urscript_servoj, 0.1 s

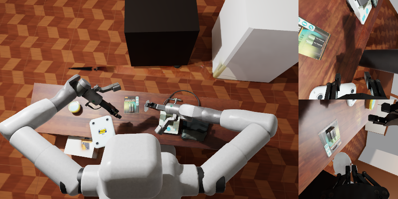R joints 85 53 -127 -112 -32 1 -5, 367 -15 134, 31 79 -53, 3 55 84, 4. L joints -94 54 121 -93 -78 45 -52, 320 145 133, -32 -59 -74, -70 -38 60, 51. Camera 48 -38 1214, 31 1 -95, -1 -100 -1
servoj([1.4874, 0.9247, -2.2105, -1.9607, -0.5522, 0.0221, -0.0859]) # right
rq_move(239) # right
servoj([-1.6473, 0.9438, 2.1105, -1.6201, -1.3607, 0.7825, -0.9134]) # left
rq_move(75) # left

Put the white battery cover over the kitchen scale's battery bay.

servoj([1.4550, 0.9397, -2.2145, -1.9372, -0.5874, 0.0189, -0.1809]) # right
rq_move(255) # right
servoj([-1.6336, 0.9148, 2.1156, -1.5667, -1.4071, 0.7596, -0.9471]) # left
rq_move(73) # left
